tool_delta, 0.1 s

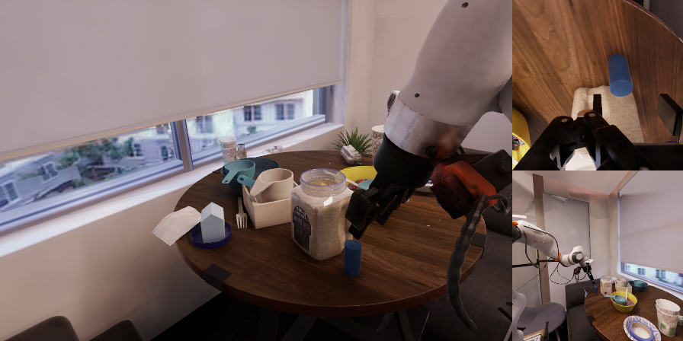R 162 279 420, -20 93 31, -83 1 -56, 56. Camera 393, -3 38 93, 100 7 0

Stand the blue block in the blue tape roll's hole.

R501499541499500500499
